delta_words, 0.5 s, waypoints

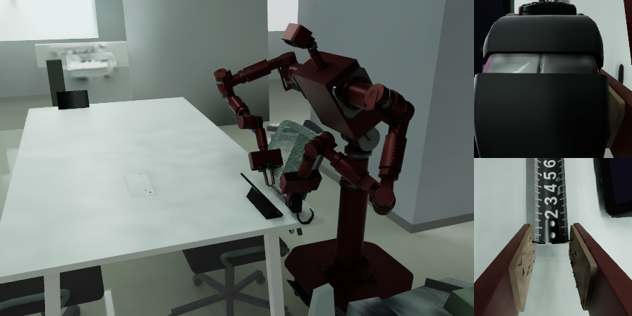R 147 798 1875, 18 82 -54, -95 0 -31, 21. L 224 766 1636, -13 88 47, 96 0 27, 43. Camera 839, 0 34 94, 100 0 0

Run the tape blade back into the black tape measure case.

R right 6 up 1 near 14 tipaway 0 close 21 L left 4 away 21 tipaway 1 ccw 1 close 43
